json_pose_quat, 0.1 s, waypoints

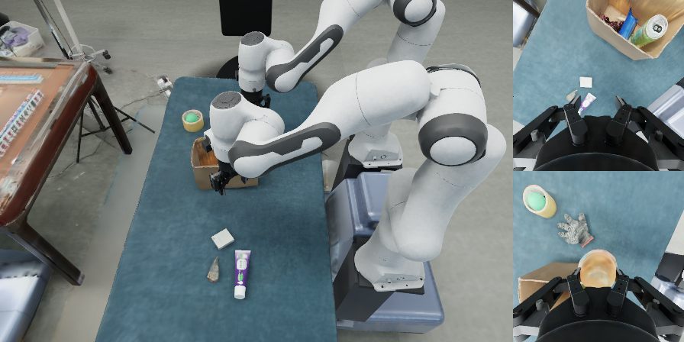R 477 -193 208, 3 -3 -100, -95 -30 -2, 63. L 484 163 255, 0 3 -100, -73 -69 -2, 69. Camera 344 744 1101, 7 -60 -79, -99 -12 0
{"right": {"position": [0.477, -0.193, 0.208], "rotation": [0.002, 0.807, -0.590, 0.021], "gripper": 0.063}, "left": {"position": [0.484, 0.163, 0.255], "rotation": [0.015, -0.918, 0.396, 0.006], "gripper": 0.069}}

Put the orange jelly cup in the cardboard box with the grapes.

{"right": {"position": [0.509, -0.147, 0.222], "rotation": [0.000, 0.806, -0.591, 0.000], "gripper": 0.023}, "left": {"position": [0.469, 0.176, 0.254], "rotation": [-0.001, -0.917, 0.398, 0.000]}}
